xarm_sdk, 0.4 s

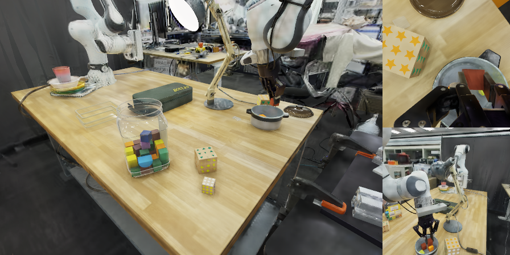R 447 -211 106, -18 -32 -93, -88 48 0, 25. Camera 115 524 395, 65 -58 -49, -67 -74 -2
arm.set_servo_cartesian([447.0, -211.0, 106.4, 180.0, -21.6, -118.8])
arm.set_gripper_position(246)

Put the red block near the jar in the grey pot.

arm.set_servo_cartesian([447.4, -217.2, 41.0, 179.9, -21.8, -114.1])
arm.set_gripper_position(1)
